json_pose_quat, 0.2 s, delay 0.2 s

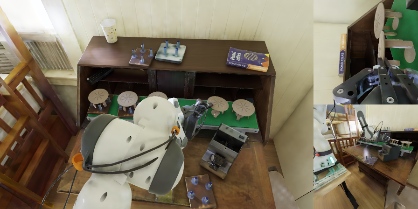R 589 -463 171, 38 -92 -12, -8 10 -99, 5. Camera -18 -202 947, 64 -1 -77, -6 -100 -4
{"arm": {"position": [0.589, -0.463, 0.171], "rotation": [0.117, -0.161, 0.732, -0.652], "gripper": 0.005}}

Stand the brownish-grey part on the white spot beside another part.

{"arm": {"position": [0.592, -0.471, 0.158], "rotation": [0.132, -0.147, 0.735, -0.649], "gripper": 0.000}}
